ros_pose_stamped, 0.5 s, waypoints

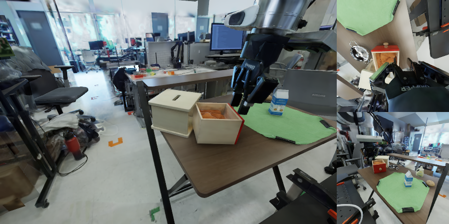R 501 169 134, 7 11 -99, -94 35 -2, 44. Camera 260 448 288, 84 -29 -46, -34 -94 -3
pose: {position: {x: 0.5010, y: 0.1686, z: 0.1340}, orientation: {x: -0.568, y: 0.821, z: 0.028, w: 0.060}}
gripper: {position: 0.0438}

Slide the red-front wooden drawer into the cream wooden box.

pose: {position: {x: 0.5105, y: 0.1772, z: 0.0831}, orientation: {x: -0.569, y: 0.819, z: 0.031, w: 0.069}}
